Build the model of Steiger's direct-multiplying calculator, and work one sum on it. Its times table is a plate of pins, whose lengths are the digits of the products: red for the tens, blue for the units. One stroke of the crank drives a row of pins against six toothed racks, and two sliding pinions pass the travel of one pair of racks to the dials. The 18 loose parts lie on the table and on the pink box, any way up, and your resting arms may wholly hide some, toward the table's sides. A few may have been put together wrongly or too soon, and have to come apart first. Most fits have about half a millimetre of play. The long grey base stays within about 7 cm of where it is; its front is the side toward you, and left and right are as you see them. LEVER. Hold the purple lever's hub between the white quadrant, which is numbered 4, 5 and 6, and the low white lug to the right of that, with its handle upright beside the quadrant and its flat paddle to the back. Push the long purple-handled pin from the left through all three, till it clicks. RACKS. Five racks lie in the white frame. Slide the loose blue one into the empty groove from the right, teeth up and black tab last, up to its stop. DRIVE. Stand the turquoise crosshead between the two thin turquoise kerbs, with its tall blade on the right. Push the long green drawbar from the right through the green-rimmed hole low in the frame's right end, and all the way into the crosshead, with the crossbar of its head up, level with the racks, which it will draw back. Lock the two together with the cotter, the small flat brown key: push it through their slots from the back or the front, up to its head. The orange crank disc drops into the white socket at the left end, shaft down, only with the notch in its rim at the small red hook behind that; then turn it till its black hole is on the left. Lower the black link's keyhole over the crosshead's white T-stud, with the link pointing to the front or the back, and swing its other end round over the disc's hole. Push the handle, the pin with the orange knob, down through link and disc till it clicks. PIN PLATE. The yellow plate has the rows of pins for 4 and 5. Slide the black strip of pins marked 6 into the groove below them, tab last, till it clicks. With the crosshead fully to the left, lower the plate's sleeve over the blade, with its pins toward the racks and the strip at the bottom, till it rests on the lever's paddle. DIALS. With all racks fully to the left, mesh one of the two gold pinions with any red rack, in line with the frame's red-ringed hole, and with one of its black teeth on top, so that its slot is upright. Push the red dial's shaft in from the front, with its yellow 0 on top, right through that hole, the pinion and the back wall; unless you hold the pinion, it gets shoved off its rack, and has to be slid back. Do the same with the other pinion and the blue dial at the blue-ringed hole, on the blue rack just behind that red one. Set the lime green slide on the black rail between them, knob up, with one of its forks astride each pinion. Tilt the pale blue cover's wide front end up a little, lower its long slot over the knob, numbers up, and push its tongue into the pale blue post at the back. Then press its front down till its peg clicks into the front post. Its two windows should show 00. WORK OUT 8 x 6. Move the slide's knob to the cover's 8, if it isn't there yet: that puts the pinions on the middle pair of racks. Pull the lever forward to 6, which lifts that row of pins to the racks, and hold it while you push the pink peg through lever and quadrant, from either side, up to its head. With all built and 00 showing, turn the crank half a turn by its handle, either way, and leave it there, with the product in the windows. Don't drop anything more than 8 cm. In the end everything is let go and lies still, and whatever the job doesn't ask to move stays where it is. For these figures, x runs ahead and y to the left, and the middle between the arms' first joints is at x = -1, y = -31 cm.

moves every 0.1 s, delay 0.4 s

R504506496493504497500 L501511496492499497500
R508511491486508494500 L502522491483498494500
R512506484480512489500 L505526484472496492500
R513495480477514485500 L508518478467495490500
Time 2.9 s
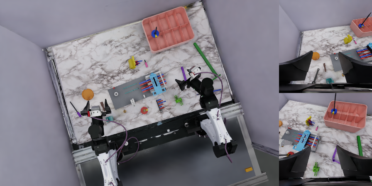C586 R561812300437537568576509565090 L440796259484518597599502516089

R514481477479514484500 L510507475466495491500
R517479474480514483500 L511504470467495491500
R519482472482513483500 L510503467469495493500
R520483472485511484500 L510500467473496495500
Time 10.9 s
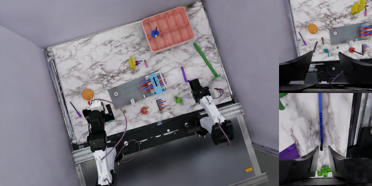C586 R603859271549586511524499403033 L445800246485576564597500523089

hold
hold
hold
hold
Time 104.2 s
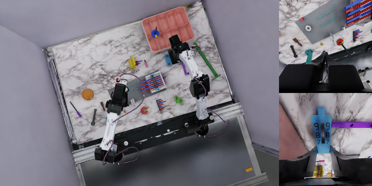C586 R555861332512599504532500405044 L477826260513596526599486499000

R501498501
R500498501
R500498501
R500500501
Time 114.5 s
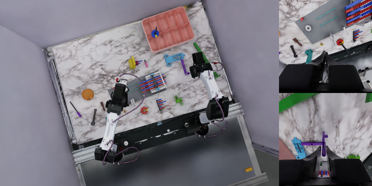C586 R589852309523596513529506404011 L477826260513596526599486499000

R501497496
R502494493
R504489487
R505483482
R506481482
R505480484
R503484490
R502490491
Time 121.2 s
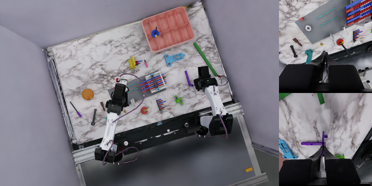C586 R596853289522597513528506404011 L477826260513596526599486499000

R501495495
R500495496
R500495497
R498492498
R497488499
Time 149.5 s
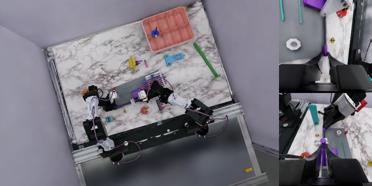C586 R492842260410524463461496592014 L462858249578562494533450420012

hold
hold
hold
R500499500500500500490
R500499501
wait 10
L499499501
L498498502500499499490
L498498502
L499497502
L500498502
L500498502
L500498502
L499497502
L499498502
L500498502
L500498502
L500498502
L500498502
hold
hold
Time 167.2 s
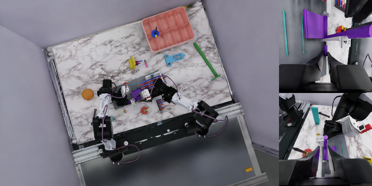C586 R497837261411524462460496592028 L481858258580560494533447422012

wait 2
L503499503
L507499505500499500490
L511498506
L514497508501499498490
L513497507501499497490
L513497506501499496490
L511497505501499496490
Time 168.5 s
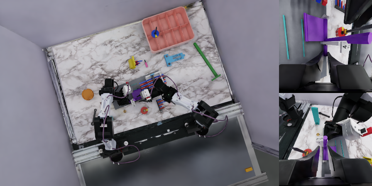C586 R497837261411524462460496592028 L483858259579561493533448421012

L507497503501499496490
L506497503501499496490
L506497503501499496490
L506497503501499496490
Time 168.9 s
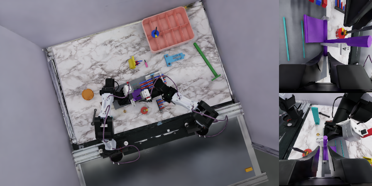C586 R497837261411524462460496592028 L484858259579561493533448421012

L506497503501499496490
L506497503501499496490
L506497503501499496490
L506497503501499496490
L506497503501499496490
L506497503501499496490
L506497503501499496490
L502498502501499498504
L499499501500500500500
L499499501500500500514
L499499501500500500509
L499499501500500500507
L496503496498500503500
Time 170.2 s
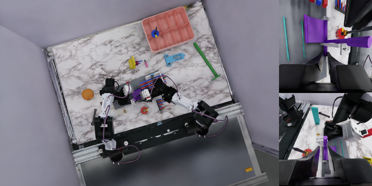C586 R497837261411524462460496592028 L484858259579561493533448421012

L495504493497500504500
L494505493497500504500
L494505493497501504500
L495505493497501504500
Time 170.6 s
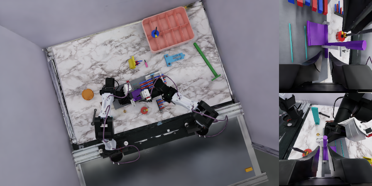C586 R497837261411524462460496592028 L485857262581558495532450420021

L495504494498501503500
L492500496
L489497497
L483490499
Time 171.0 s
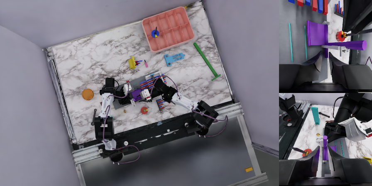C586 R497837261411524462460496592028 L485857261580559495532449420021

L478484502
L476482505
L479485503
L488491499
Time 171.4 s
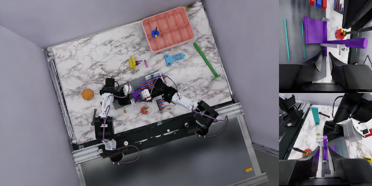C586 R497837261411524462460496592028 L484857259579560492532448421021

L494496498
L497498499
L497499501
L497499502
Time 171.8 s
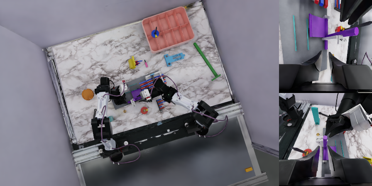C586 R497837261411524462460496592028 L478853261579561494533449421021

L497499503
L497500503
L498500502
hold
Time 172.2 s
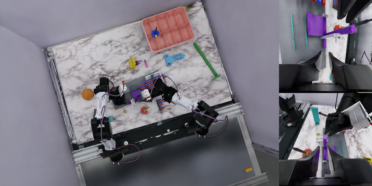C586 R497837261411524462460496592028 L477852260579561492532448421021

hold
hold
hold
L495494495500501504500
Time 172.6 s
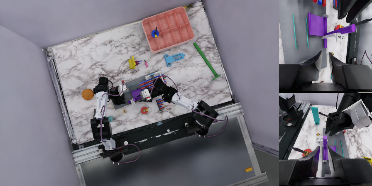C586 R497837261411524462460496592028 L477852260579561493532449420021

L491489490500503507500
L482474482503505513521
L475459477507507517521
L467442470513509522532
L462433465517511525518
L460443459518511527513
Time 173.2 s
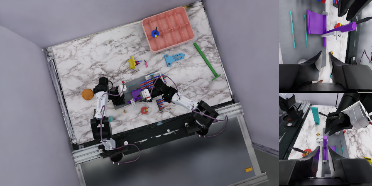C586 R497837261411524462460496592028 L476852259577563490532448421024

L459456455517511529500
L460477453514509528500
L462493451510508527500
L466506455507506524500
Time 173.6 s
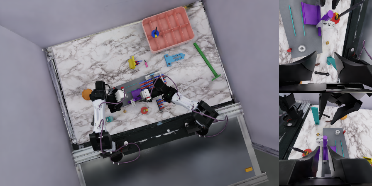C586 R497837261411524462460496592028 L466834251560580496534470411059

L470510463507505522500
L479516474506503517500
L486519484505502513500
L493520493503501508500
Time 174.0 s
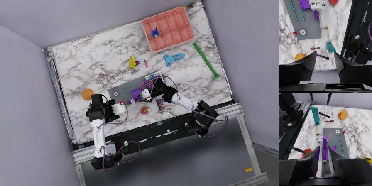C586 R497837261411524462460496592028 L457826239541591505533491406059

L498519499502501504500
L499513502502500502500
L500509503503500502500
L501506503503500502500
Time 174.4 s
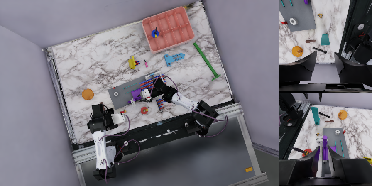C586 R497837261411524462460496592028 L452829229528596507530498405059

L501506502502500502500
L501506501
L500506501
L500504501
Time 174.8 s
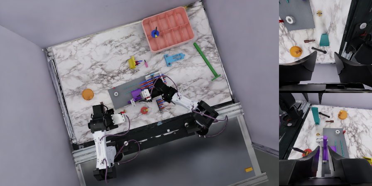C586 R497837261411524462460496592028 L451831228527596507530498405059

L500502502
hold
hold
hold
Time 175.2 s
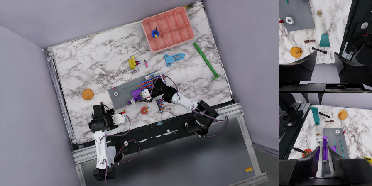C586 R497837261411524462460496592028 L451833228526596507530499404059

hold
hold
L501504502501500500500
L502508506502500500500
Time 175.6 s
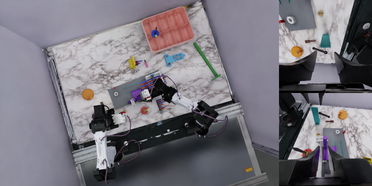C586 R497837261411524462460496592028 L451833229525597508530501405059

L504515507
L505519509503499501500
L505522508
L505523508502499501500
L504520507
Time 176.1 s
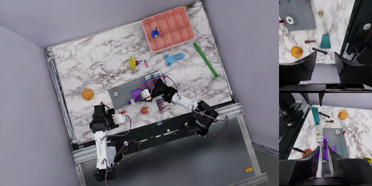C586 R497837261411524462460496592028 L452835229525597509530501405059

L504518506501500500500
L503514504
L503511502499500500500
L502507502
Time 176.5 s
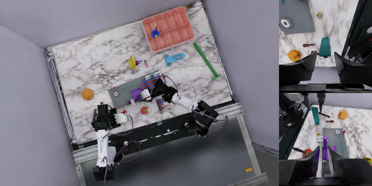C586 R497837261411524462460496592028 L454842230524597509530501405059

L501504502
L500503502
L500503501
L500502501
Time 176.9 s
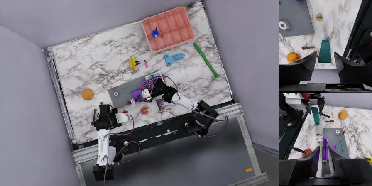C586 R497837261411524462460496592028 L455845230524597509530501405059

L500502500
L500502500
hold
hold
hold
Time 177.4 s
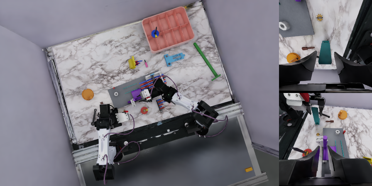C586 R497837261411524462460496592028 L455846230524597509530501405059

hold
L500500500500500500460
L500500500500500500460
L500500500500500500460
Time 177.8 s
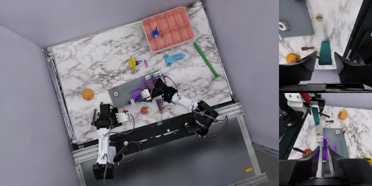C586 R497837261411524462460496592028 L455846230524597508530500405059

L500500500500500500465
L500500500500500500465
L500500500500500500465
L500494500
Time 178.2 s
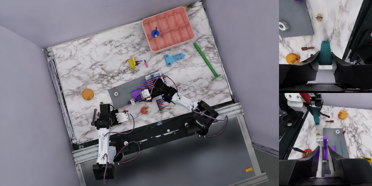C586 R497837261411524462460496592028 L455846230524597508530500405036

L500489500
L500479500
L499469501
L499466502
L499470500
L500480496
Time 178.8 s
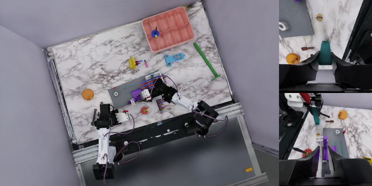C586 R497837261411524462460496592028 L455846230524597507530500405036

L500486495
L499488497
L499489500
L499489502
